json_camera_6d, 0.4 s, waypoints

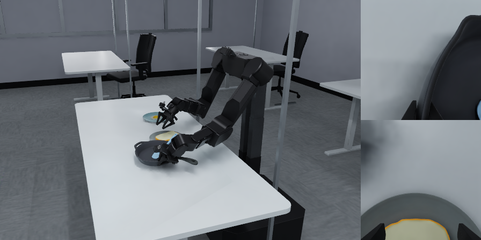R -115 30 1932, -62 77 -14, -62 -36 70, 59. L -102 212 1612, -64 63 43, -32 -73 61, 8. Camera 796, 0 -94 -34
{"right": {"position": [-0.115, 0.030, 1.932], "rotation": [-0.492, -0.521, -0.698, -0.616, -0.358, 0.701], "gripper": 0.059}, "left": {"position": [-0.102, 0.212, 1.612], "rotation": [-0.698, -0.254, -0.670, -0.315, -0.731, 0.606], "gripper": 0.008}}

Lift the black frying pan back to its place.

{"right": {"position": [-0.122, 0.016, 1.975], "rotation": [-0.549, -0.525, -0.650, -0.554, -0.353, 0.754], "gripper": 0.060}, "left": {"position": [-0.052, 0.199, 1.563], "rotation": [-0.649, -0.310, -0.695, -0.308, -0.728, 0.612], "gripper": 0.000}}
